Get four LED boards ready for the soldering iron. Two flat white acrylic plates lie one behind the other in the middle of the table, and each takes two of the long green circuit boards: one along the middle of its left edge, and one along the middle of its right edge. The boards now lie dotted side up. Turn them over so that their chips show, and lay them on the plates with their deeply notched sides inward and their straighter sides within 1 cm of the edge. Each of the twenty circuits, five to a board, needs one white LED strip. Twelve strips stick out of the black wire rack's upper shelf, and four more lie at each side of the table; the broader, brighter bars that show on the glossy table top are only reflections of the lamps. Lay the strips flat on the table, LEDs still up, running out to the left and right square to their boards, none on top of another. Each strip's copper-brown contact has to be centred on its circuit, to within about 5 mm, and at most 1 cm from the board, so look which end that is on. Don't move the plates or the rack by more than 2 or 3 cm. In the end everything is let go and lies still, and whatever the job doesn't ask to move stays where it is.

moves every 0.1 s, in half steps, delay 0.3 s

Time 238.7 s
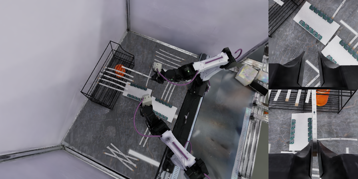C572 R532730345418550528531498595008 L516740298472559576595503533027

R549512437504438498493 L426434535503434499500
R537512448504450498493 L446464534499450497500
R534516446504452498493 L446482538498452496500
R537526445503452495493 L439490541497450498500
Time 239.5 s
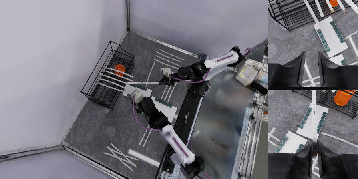C572 R544730334413549495492497600008 L503727303443558558572501570027

R533546433503452495493 L422508566501458503500
R531546429502452497493 L421516560499462502500
R529546421501448498493 L428514558503468502500
R527552410499444497493 L424516553503476502500
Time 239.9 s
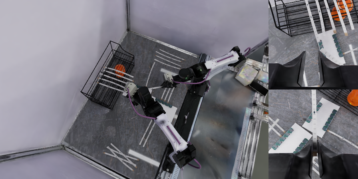C572 R548734329417553483477496597008 L494725312434558547558501581027

R521560415499448497493 L421524539499480502500
R516562422499454497493 L425526529497484501500
R516566422501456496493 L421532522496486502500
R515564421501456498493 L421538517494488501500
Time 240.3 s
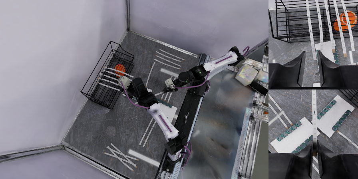C572 R552740320424556467458496591008 L485727322429557541550499587027

R512566417500456500493 L421536522496492502500
R515572416499456497493 L431534521496494502500
R514570418499458497493 L445532518496496499500
R514566418498458499493 L454530515494498498500
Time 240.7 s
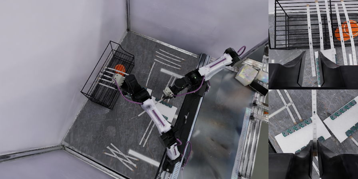C572 R553750310433560455442497582008 L475730327427556539546499589027

R512546438496466502493 L466522511
R514542440496466502493 L478522504493498500500
R512538443496468502493 L485524497493498500500
R514544440497466501493 L487520498493498500500
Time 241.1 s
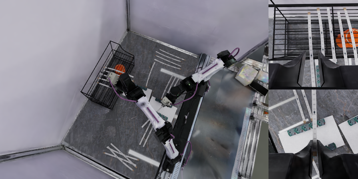C572 R554761299445564447430498571008 L467732330426556538545498589027

R515540442496468499493 L487520498494498501500
R510524449493472503493 L487520498494498501500
R505502457491478506493 L488518499
R502496461491480506493 L488514499
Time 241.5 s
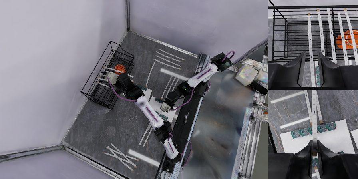C572 R555770293453567442422500563008 L466732330427556538545498589027

R502494461493482507493 L491506499
R502496461493482507493 L493496496
R506500463492482504493 L496488495
R503500466493482503493 L498488496
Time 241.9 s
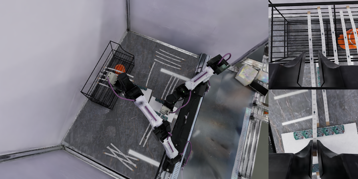C572 R556774290458567439418501558008 L465736331427558537545500589027

R503500466493482503493 L499490497
R503498466492482504493 L500490500
R507496471492484504493 L500490500
R507492476492486504493 L502492501
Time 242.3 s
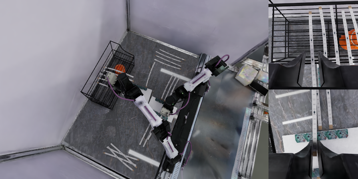C572 R556775287460567438416501555008 L465736330426558536544501590027

R506488477494488506493 L502492501
R506488480494488506493 L502494501
R506490480494488506493 L502494501
R505490482495490504493 L502494501
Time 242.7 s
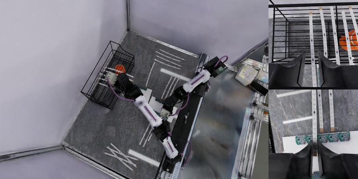C572 R555777286462567437415501553008 L465736330426557535544501590027

R504490483495490504493 L502494501
R503494488496494502493 L502494501
R502496494 L502494501
L502494501
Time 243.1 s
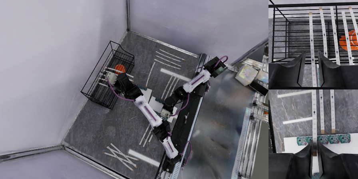C572 R556776285463566435414501551008 L465736330426557535544501590027

L502494501
L502494501
L502496501
L502496501
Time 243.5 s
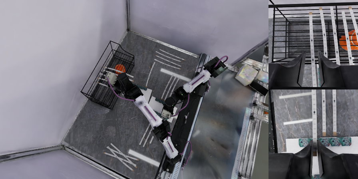C572 R556775283463565433413501549008 L465735330426557535544501590027

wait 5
R497504493
R493504486
R481508468504500498493
R466506451504502498493
R460506449504504498493
R465510455507506497493
R478518476506508494493 L494508498500496500500
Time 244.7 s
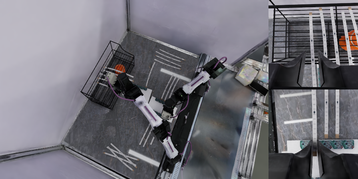C572 R555776280465565433412501547008 L465735330426557536544501590027

R484524487506508494493 L487516498500492500500
R492526502506508494493 L484524499500492500500
R493522507505508496493 L483532501500490500500
R491516506501506498493 L484546502498490496500
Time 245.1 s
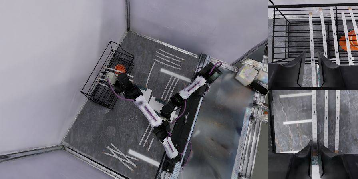C572 R551777272466566433411500546008 L465735330426557536544501590027

R493510507501506498493 L486554503498492496500
R494508508500506500493 L487560506498494496500
R498508511501506498493 L489568505496496495500
R498508513501506498493 L489572505496496495500
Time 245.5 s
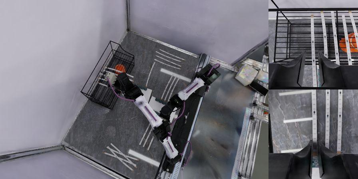C572 R551780272466567434411501546008 L464733330424555535542501591027

R500510514501506498493 L493578503494496494500
R500510514501506498493 L494572501494496494500
R500510514501506498493 L494564501494496494500
R500510514502506497493 L494556501496496495500
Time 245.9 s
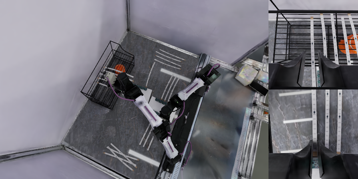C572 R550780272466567434411501546008 L463734331423554535542500591027

R500510514502506497493 L494554501496496495500
R500510514502506497493 L494554501496496495500
R501508510 L496556499494496494500
R499504509 L497552498494496494500
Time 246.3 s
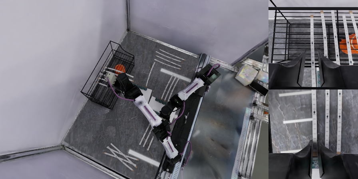C572 R551781272466567434411501546008 L463736331424554535541500591027

R497500505 L496544499496496495500
R496498502 L497536501496498495500
R496498502 L498524499
R496496502 L498508499
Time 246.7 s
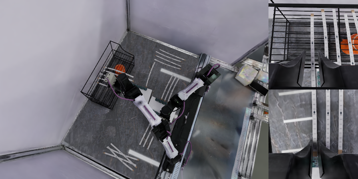C572 R551782273466568435412501548008 L463739331424555534540500592027

R497496501 L499496497
R497496501 L498492499
L498492499
L498492499
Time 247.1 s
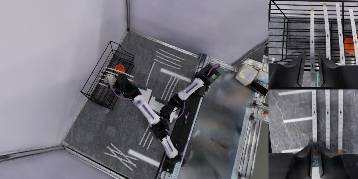C572 R551782274466568435412501548008 L463743331424557532540501592027

L500492500
L500492500
L500492500
L502492501
L502494501
L502494501500500500472
L502492501500500500472
L502492501500500500483
L500498500500500500492
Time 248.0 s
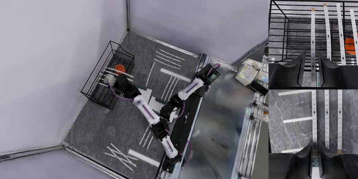C572 R551782274465568436412501548008 L462743331424557532539501592022

L502504501500500500492
L502506501500500500492
R498498499499500502517 L500506500
R498498499499500502517 L502506501
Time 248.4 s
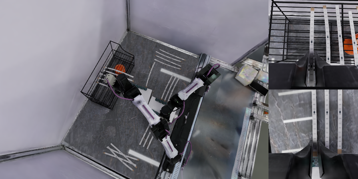C572 R551782274465568436412501548008 L462742331424557532539501592008

R498498499499500502515 L502506501
L500506500
L500506500
L500504500
hold
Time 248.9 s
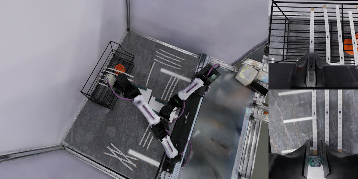C572 R551782274465568435412501548024 L462742331424557532539501592008

R502498501 L499496502
R502496501 L500494500
R502480501 L504486498
R502464501 L509478497501500503492
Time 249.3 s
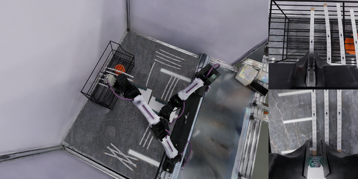C572 R551782273465568435412501548024 L462743331424557532539501592008

R493442524501510498500 L517456492503502507492
R484426545502520501500 L525438488505502511492
R473426566502530501500 L534422477506504513492
R469434575502538501500 L544412477507508514492
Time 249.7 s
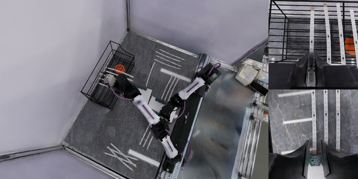C572 R551779274464567435413501548024 L462744331424557532539501592008

R472454578502538497500 L548410482509512518492
R477470581504540493500 L558414478509520518492
R480476583504540491500 L565422474509524518492
R483476583504540491500 L572428471509528518492
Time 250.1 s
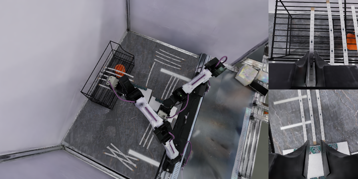C572 R546765282453563438419498559024 L467740326424556532540501592008

R483472583503540492500 L577430475512534518492
R482468582503540495500 L580432477512538518492
R480466580503540495500 L581438480512540515492
R477462581503540495505 L581446480510542514492
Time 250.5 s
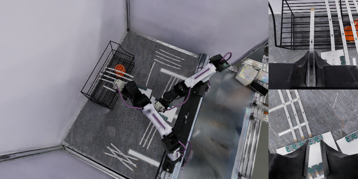C572 R541758293442563448432498573024 L476734319423551539546502589008

R473456580501542496505 L582456478508544513492
R469450578501542498500 L583468476507544512492
R469448578500542500500 L582476475506546509492
R471448579500540500500 L580482474504546508492
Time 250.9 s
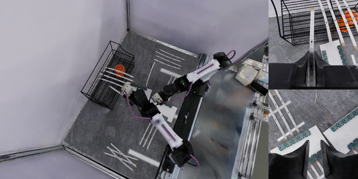C572 R538753306434563460447498585027 L487729311428546551558501581008

R471450579500540500500 L577486475503548507492
R471448579500542500500 L575494471501548506492
R471448579500542500500 L573500470501548506492
R472448578500540500500 L568504466502546504492
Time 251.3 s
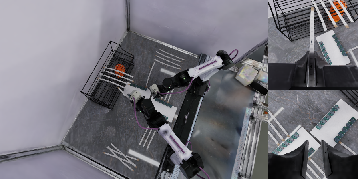C572 R533746317426562473464498593028 L499728305436544564571501571008

R465450578500542500500 L563512467501548503492
R459456576498544499500 L558516471501550503492
R456464569499542497500 L553520475501550503492
R444484566499542494500 L548530479499550502492
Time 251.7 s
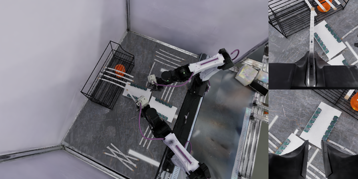C572 R528737329421560487482498598028 L509729298449544574582500557008

R436500563501542491500 L544536484499552502492
R431504560501542491500 L539536485501552503492
R426504554502540494500 L531542490501552503492
R424506553501540496500 L523542494502554504492
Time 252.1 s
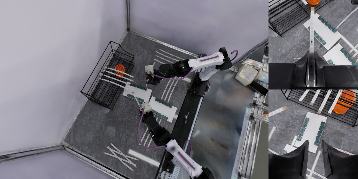C572 R520728339418557501501499600028 L514734292463544582591500542008

R419506552501540496500 L518544498504554505492
R443512539501530496500 L517534504505544503492
R443518539502526494500 L511546505503546502492
R442524540500524493500 L503552507505548503492
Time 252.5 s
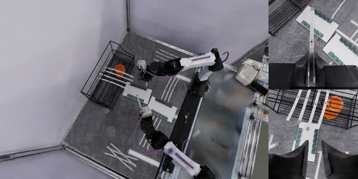C572 R508726346419556515518500598028 L515741288478546586597499526008

R429520541502524494500 L494558506503550502492
R424534545502522494500 L489566505504552501492
R429546544501518491500 L487560508508556503492
R439544537501512491500 L487542513511554505492
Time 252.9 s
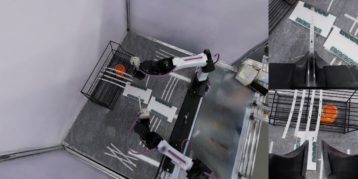C572 R498725351420555524529501596028 L514750287492547588599498510008

R445542535501510491500 L487536513512550503492
R454540529503506492500 L493528510512548503492
R457538524503504492500 L497524508512542501492
R463540519501502491500 L501520506511538498492
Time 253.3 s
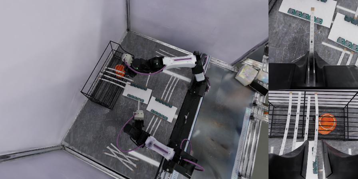C572 R486728357422556529535501594028 L510764286508550586600497492008

R468540515501502491500 L509514504511532495492
R480536508501500491500 L513502506512526493492
R484534506501498491500 L513498506512522493492
R485532504501498491500 L511496505513518492492
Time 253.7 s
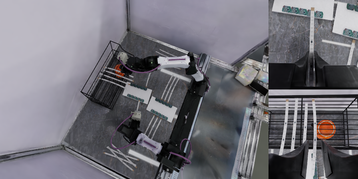C572 R480730361422555531538501592028 L506771286520550584597500477008

R482530505501498491500 L508496506511518491492
R481536507501498491500 L508498506511516488492
R483540508502498489500 L507498507511516488492
R484542506502498489500 L510496507511516488492
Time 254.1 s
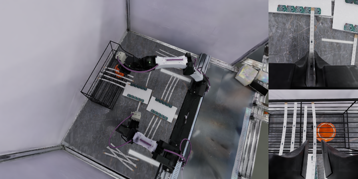C572 R477731362423555531539502592028 L506774286526551582595501470008

R488536504502498489500 L511492505511512488492
R493534500502498489500 L513486506511510488492
R498530499502498489500 L514480507512508489492
R498530499502498489500 L513478509512506489492
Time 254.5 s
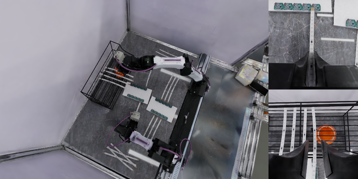C572 R475732363423555532539502592028 L504777286530551581594501465008

R498532499504498491500 L513480509511506488492
R498530499503498492500 L513480509511504488492
R498532499503498492500 L512482508511504488492
R501524498502498494500 L511486505508502488492
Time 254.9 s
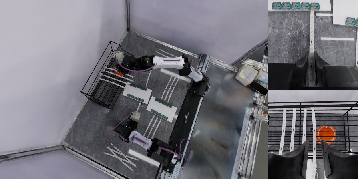C572 R474732363423556532539502592028 L505777285531551580593501463008

R501518498 L511492502506502492492
R501508498 L506496502
R501504498 L504498501
R501504498
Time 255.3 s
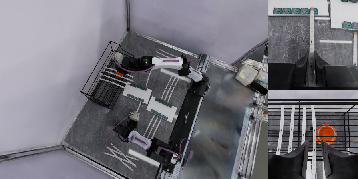C572 R474735363424557532538500592028 L505775286534547582592499462008

R501504498
R501504498
R501504498
hold
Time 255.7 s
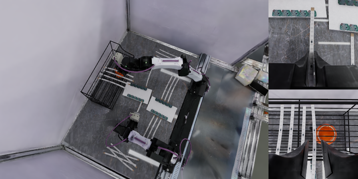C572 R474735363424557532538499592028 L506774287536545582592498461008

hold
hold
hold
hold
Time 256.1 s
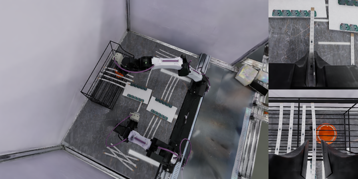C572 R474736363425558532538499593028 L506774287536545582592498461008

hold
R495504504 L493508488
R493510507 L488516478
R493510507 L490516479
R489516512 L492520483
R488520514 L498516492
R487522516 L499516494
R488520514 L499518497
R489514509 L499518497
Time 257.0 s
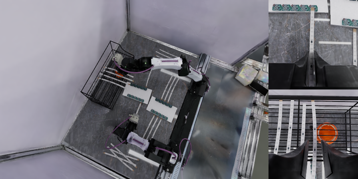C572 R474738363425559531537499593028 L505777284535545582593498462008

R490514508 L500518500
R491514506 L501516503
R491508506 L503516507
R491500506 L507514507
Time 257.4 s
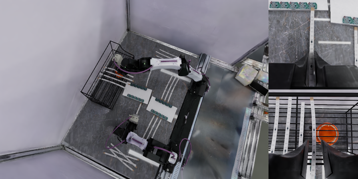C572 R473742364425559531538499593028 L505779284535545582592498461008

R493500507 L510512507
R494498506 L513512502499498494492
R494496506 L516512501497498493492
R496496507 L517512499497498491492
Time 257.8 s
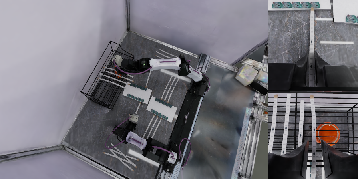C572 R473744364425559531538499593028 L503780284534545583592501462008

R496496507 L518512498497500491492
R497498505 L518510498496500492492
R498500506 L518510498497500493492
L517508499497500493492
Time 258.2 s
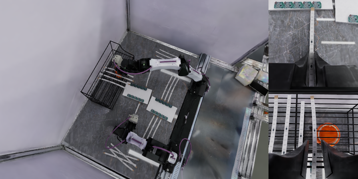C572 R473743364425558531538499593028 L502780285533545583593502462008

L509504501
hold
hold
hold
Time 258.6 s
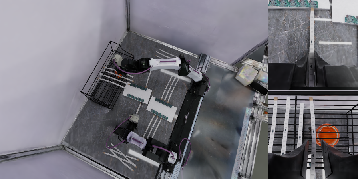C572 R472743365425558531538499593028 L505781284534545582593498463008

R499502497500500500471 L497500501502500501516
R501502498500500500471 L497500501502500501516
R501502498500500500482 L497500501502500501514
R501502498498500499493
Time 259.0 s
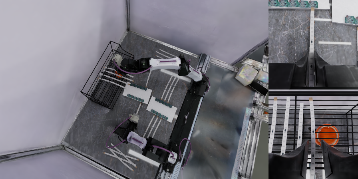C572 R472743365425558531538499593023 L505781285534545582593498463009

R501502498499500497493
R501500498500500500493
hold
L500496500
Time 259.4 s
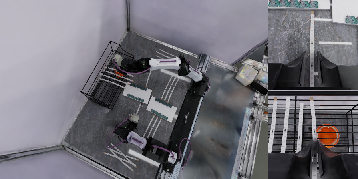C572 R472743365425558531538499593008 L505781285534545583593498463023

L500494500
L500478500
L500464500
R504490498 L501440506500492500500
R508480496501500503493 L502414511499482502500
R517462492503500507493 L503396521499468504500
R528442487503500509493 L504394529499456504500
R551426478506494513493 L499408533495446504500
R567410472507488514493 L488416535493440503500
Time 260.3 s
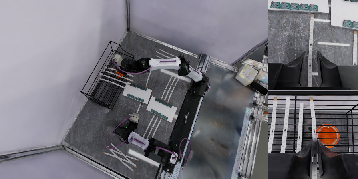C572 R472743365424557531538499593008 L506776285532544584594496466023

R579402461508482520493 L479424534495440504500
R576398452506474523493 L473428530497440505500
R569402447506472528493 L473436523497444505500
R567410446504468527493 L473440518497444505505
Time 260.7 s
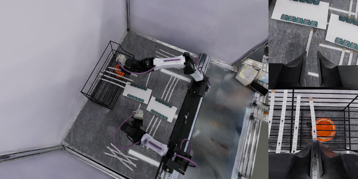C572 R480742364424557531536498593008 L511763289516546587599495484023

R567420446504466527493 L476438518498446506505
R570426446503464524493 L477438516498446506500
R573434448502462523493 L477434516500446507500
R575440449501460520493 L476432515500444507500
